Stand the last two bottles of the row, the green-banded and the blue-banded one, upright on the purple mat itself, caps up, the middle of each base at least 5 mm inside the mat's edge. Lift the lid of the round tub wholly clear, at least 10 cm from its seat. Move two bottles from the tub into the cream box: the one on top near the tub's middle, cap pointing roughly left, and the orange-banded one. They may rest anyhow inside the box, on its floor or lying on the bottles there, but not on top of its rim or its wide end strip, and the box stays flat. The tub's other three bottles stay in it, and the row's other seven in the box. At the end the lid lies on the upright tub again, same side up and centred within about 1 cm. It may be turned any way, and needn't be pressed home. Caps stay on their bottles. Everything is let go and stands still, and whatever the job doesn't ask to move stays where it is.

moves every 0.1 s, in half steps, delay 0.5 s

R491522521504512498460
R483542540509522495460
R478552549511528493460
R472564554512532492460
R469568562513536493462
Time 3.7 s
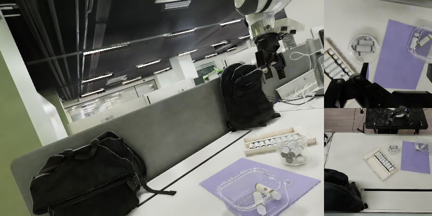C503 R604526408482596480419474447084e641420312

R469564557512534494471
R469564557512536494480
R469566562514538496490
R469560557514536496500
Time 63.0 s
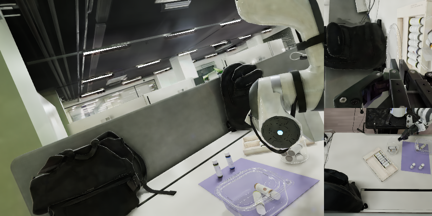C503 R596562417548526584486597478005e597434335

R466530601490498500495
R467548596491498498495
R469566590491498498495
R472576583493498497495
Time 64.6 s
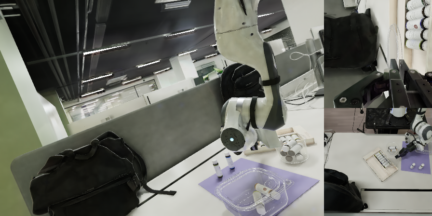C503 R586581449552533579483594472005e585453353

R496528512490496510525
R497536510483496515525
R500542510479496517522
R501530508483496512514
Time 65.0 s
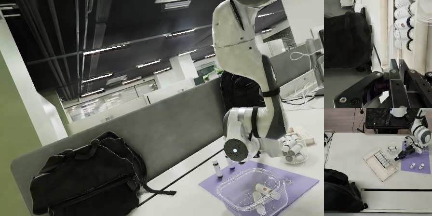C503 R586588450552532579484595472005e582459355

R501526508484494510505
R496524505484494508500
R495524503484494508500
R495522503484494508500
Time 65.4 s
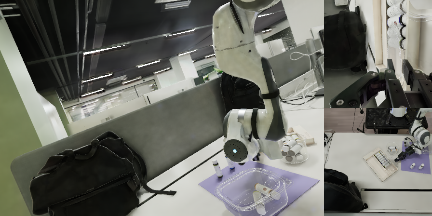C503 R585592450551537578480593469020e582461356

R496522505481492508500
R498520506482492506500
R498512506486494504500
R498506506490494503500
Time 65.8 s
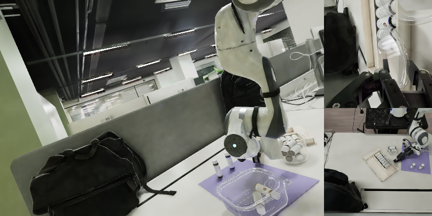C503 R585596450550544575475590464029e584461359

R496504505492492501500
R496502502494492501500
R498502503494492501500
R498502503494494501500
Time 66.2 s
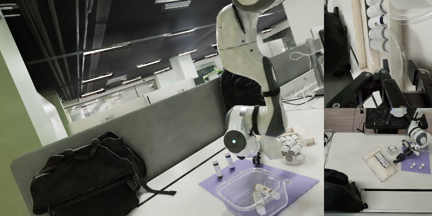C503 R585599450548550572472587459029e586461360

R500500503494494501500
hold
R502496501
R500496497
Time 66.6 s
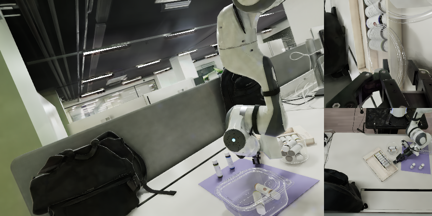C503 R585599451547551572471586458029e586461361

R499496494
R501498493
R502498494
R504498495
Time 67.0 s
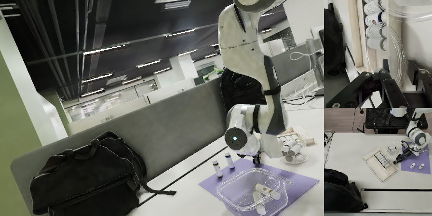C503 R585600452545553572472585455029e588460362

R502498497
hold
hold
hold
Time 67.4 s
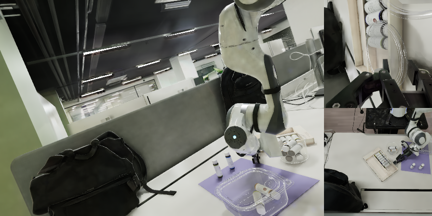C503 R584600451545553572472585454029e588460362

hold
R484492475491502505500
R470486451481502511500
R461480433475502516500
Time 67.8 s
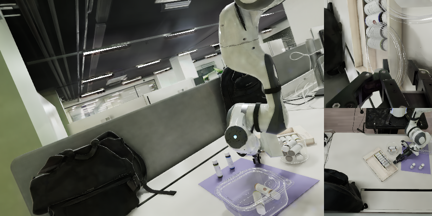C503 R585599451545554572472584454029e589459362

R474444446465502521500
R493412464457504525500
R517400475452504528500
R532400479451504530500
R539412470452502531500
R537426460451502530500
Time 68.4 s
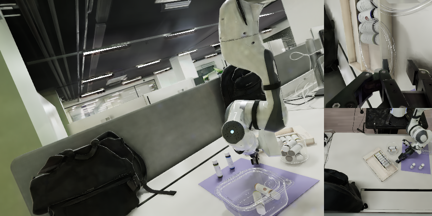C503 R580598445541561568469579448029e591455360

R535440453453494527500
R533446452453484524500
R535458453459472519500
R535466456465464515500
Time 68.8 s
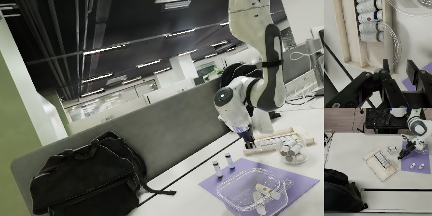C503 R580585442532580551459560432029e604442356

R535478459471458510500
R533486462477454507500
R529492464481450505500
R526494467483450505500
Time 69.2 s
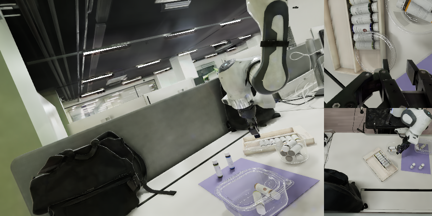C503 R585576437519593531456536418029e618433351

R527494470483450505500
R527492473485450506500
R528490474485450506500
R528490474485450503500
